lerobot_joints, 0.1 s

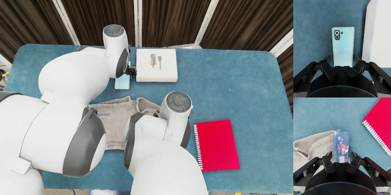R joints -99 -25 128 -144 44 152 -17, 416 -81 48, 0 -1 -100, -60 -80 1, 68. L joints -18 43 10 -99 -10 141 -53, 656 155 18, -1 1 -100, 11 -99 -1, 85. Camera 221 0 857, 38 2 -93, 12 -99 2
{"right_j1.pos": -98.8, "right_j2.pos": -24.7, "right_j3.pos": 127.8, "right_j4.pos": -143.5, "right_j5.pos": 43.7, "right_j6.pos": 152.0, "right_j7.pos": -16.6, "right_grip.pos": 80, "left_j1.pos": -17.8, "left_j2.pos": 43.4, "left_j3.pos": 10.4, "left_j4.pos": -98.8, "left_j5.pos": -10.3, "left_j6.pos": 140.9, "left_j7.pos": -53.4, "left_grip.pos": 100}

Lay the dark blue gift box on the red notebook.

{"right_j1.pos": -100.5, "right_j2.pos": -25.2, "right_j3.pos": 129.4, "right_j4.pos": -143.1, "right_j5.pos": 45.3, "right_j6.pos": 152.4, "right_j7.pos": -18.2, "right_grip.pos": 55, "left_j1.pos": -17.4, "left_j2.pos": 43.7, "left_j3.pos": 10.0, "left_j4.pos": -98.7, "left_j5.pos": -11.0, "left_j6.pos": 141.6, "left_j7.pos": -53.3, "left_grip.pos": 60}
